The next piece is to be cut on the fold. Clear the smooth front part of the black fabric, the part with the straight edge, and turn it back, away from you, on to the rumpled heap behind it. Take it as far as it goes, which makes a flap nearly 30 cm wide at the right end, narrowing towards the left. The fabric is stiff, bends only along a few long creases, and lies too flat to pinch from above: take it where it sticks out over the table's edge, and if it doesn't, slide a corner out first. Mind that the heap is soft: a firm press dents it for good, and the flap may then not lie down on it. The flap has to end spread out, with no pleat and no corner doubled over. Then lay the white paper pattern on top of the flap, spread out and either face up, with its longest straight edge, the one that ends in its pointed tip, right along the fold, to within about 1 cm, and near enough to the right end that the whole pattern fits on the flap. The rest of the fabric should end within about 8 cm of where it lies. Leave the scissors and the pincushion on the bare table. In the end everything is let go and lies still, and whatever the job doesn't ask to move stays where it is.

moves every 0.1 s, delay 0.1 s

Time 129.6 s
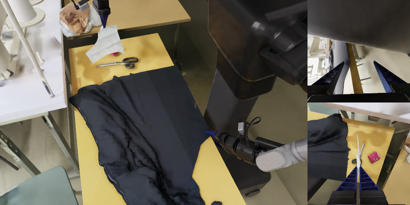C550 R437665506487599493454500589009e504573509 L561738395443549567558581490096e631643344

L493504501
L496505499
L500505498
L503504499
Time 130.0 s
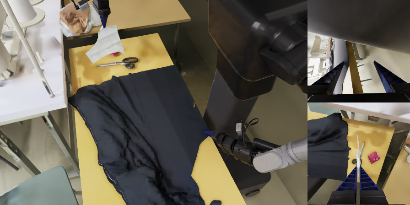C550 R437665506487599493454500589009e504573509 L560738396443546568557582492097e629644344

L507504499
L510504500
L509504500
L508504500
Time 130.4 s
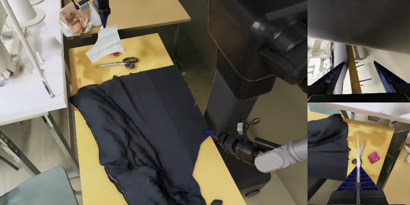C550 R437665506487599493454500589009e504573509 L562738397443546568556582492097e630644345

L508504499
L509504500
L509504499e504500509
L509504500e504500510
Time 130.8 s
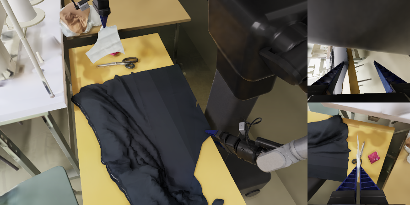C550 R437665506487599493454500589009e504573509 L564738397443546568556582492097e631644346

L508504499
L506504498
L504504498
L503504498
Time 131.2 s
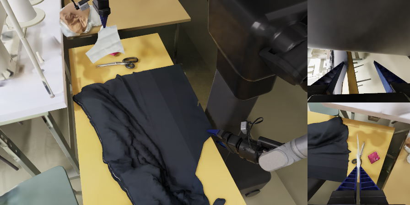C550 R437665506487599493454500589009e504573509 L566738398442546568556582492097e632643349

L503504498
L503504498
L502504498
L502504498
L503504498
L502504498
L502504498
L502504498
L502504498
L502504498
L502504498
L502504498
L503496498501502499485
L504489498502503499485
L499488502503504500476
